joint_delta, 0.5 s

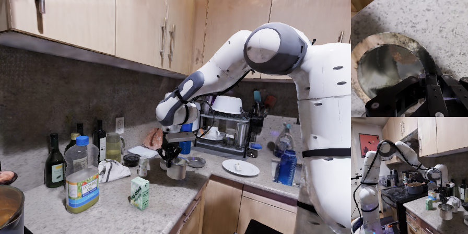R joints 6 13 -20 -121 5 133 7, 558 -139 111, 0 -1 -100, 43 90 -1, 5. Camera 96 488 470, 57 -81 -16, -81 -58 7

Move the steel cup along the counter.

R451580467598496465500495
